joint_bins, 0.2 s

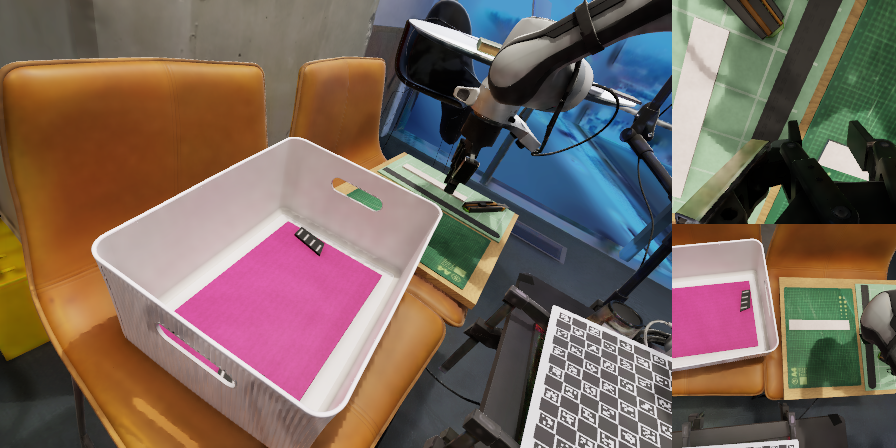R joints -32 44 1 -97 1 141 -55, 572 -344 92, 0 3 -100, -38 92 3, 42. Camera 455 442 440, 33 -73 -60, -77 -57 27

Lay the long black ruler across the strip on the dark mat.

130 132 122 132 134 128 149 125
